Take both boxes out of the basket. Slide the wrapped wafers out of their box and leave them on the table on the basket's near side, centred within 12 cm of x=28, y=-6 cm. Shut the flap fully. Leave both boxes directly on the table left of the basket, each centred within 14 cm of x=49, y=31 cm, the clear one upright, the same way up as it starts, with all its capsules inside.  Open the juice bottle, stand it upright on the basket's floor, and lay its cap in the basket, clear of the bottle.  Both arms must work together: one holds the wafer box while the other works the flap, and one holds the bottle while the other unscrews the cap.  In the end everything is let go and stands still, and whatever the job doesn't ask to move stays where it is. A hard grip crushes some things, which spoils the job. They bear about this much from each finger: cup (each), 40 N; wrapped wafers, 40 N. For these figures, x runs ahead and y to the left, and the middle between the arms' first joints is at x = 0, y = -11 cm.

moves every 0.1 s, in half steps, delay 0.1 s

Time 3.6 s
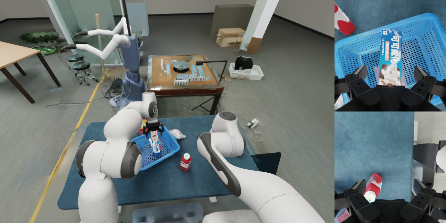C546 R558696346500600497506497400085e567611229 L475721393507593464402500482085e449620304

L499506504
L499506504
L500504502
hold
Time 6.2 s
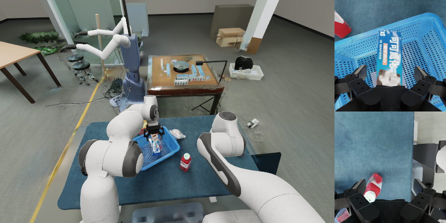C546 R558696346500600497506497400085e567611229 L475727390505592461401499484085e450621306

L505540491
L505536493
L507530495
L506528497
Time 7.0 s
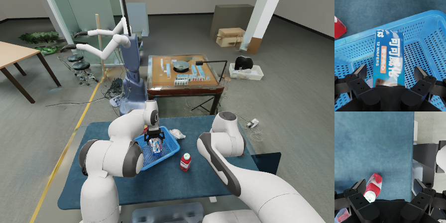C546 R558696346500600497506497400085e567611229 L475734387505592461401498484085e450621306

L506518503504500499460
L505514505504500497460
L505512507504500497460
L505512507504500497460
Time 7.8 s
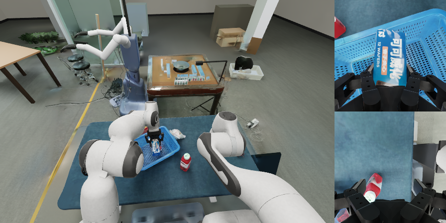C546 R558696346500600497506497400085e567611229 L475736386505592461401499484050e450621306

L503510504
R488502498499500508500 L503496504
R476506497498498516500 L503484504
R462508495497498524500 L503454504502494498490
R454512494498496530500 L504424502500488498490
R455514492498494532500 L504408502500484498490
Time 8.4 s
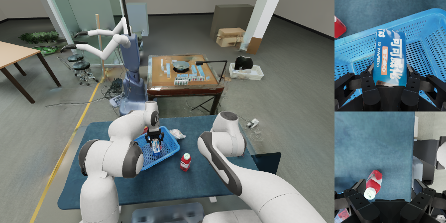C546 R555696346494600496506497400085e568611229 L475734387505593463401499484050e450620305

R453516492498494532500 L503390494498478498490
R453518492498494532500 L501384492496472498490
R452518494498494532500 L500384488494470497490
R446520495497494536500 L497396473493460495490
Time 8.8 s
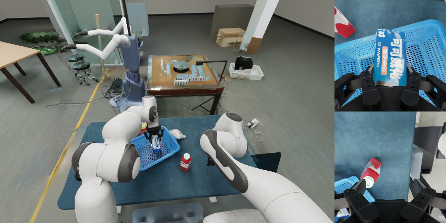C546 R550697345480598494508496400085e571610230 L476722387508593465403500477050e448616300

R440520494499494540500 L495410461493452495490
R436522494499494542500 L491434442493444495490
R434522494498494544500 L487454426493442495490
R433522491498494544500 L485470413493440495490
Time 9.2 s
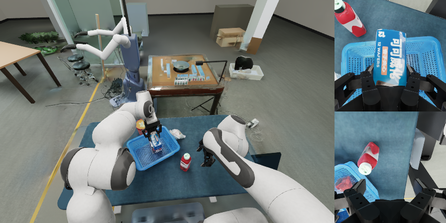C546 R542699344463593492511496401085e575610232 L475710383518592466410501457050e446612292

R433522491498496544500 L485482409495438495490
R434522494498496544500 L485486409497438496490
R434520494498496544500 L485488409497438496490
R434520494498494544500 L487486410497438494490
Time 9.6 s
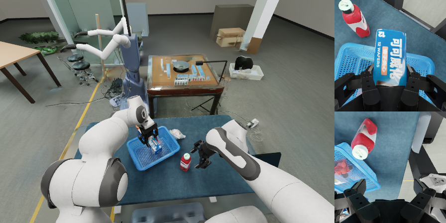C546 R534700342447584490513497401085e578609234 L473709374527591469423501437050e443607282

R436520494498494544500 L487486410497438494490
R436522494499496542500 L487484412499438494490
R436522494499496542500 L487484412499438496490
R436522494499496542500 L487484414499438496490
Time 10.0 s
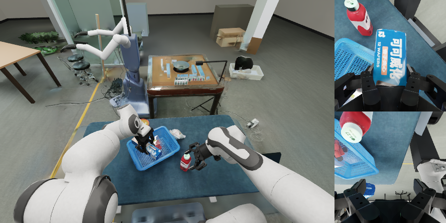C546 R523702341428568487517498401085e582608241 L470709361537590477446501416050e440603265

R438522494499496542500 L487484414499438494490
R438522494497496542500 L487484414499438494490
R438522494497496542500 L487484416499438494490
R439520492496494544500 L487484416499438494490
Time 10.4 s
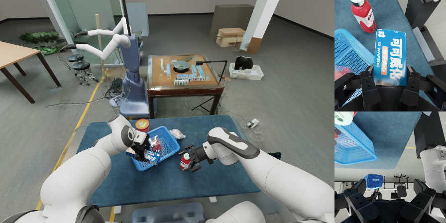C546 R514704340416552485518501402085e584606249 L468709350543589487471500404050e438603248

R439518490496494544500 L488484418499438494490
R440518492496494544500 L491484428501444494490
R440518494497494542500 L494484437501452496490
R434518498497494540500 L497484459502466496490
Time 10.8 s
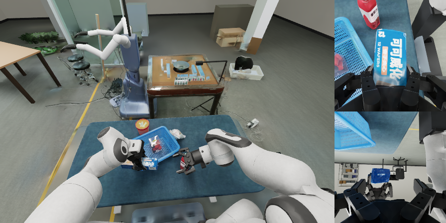C546 R506705338408535482520503402085e582604260 L466709340546589497495499400050e438606232

R425520500497496538500 L501486478502478498490
R423520504498496530500 L503486492502486498490
R427522505499496522500 L506488499500490498490
R447518505500498512500 L506488503498492498490
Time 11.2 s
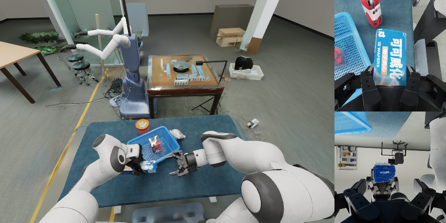C546 R495707336403515480521504402085e572603275 L465708335546588503507500400050e439610220

R453512506501498508500 L507490505498494498490
R457506505 L505490505
R459502503 L504492502
R464502499 L502492502
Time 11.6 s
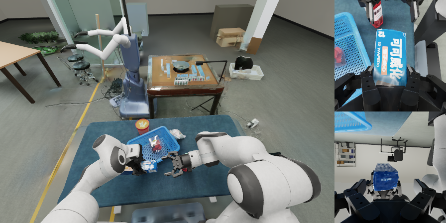C546 R488709336403512479522505403085e566604281 L465708335547588504509500400050e439610219

R470504500 L502494502e512500502
R474504501 L502496502e514500502
R474504501
R474506501
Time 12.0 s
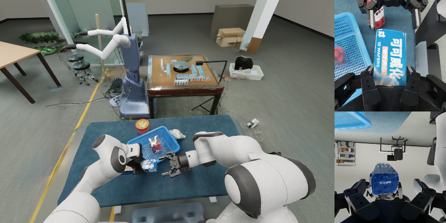C546 R485708336403511478522505403085e564604282 L465707335547588505511500401050e440611219

R472506500
R476508501
R482508502
R488508502
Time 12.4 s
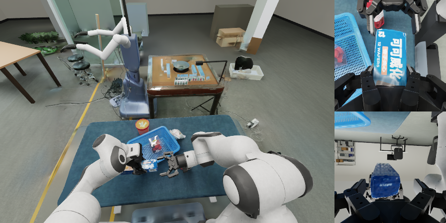C546 R483708335403510478522505403085e563604282 L465707335547588505511500401050e441611219

R492508503
R492506503
R492506503
R492506503
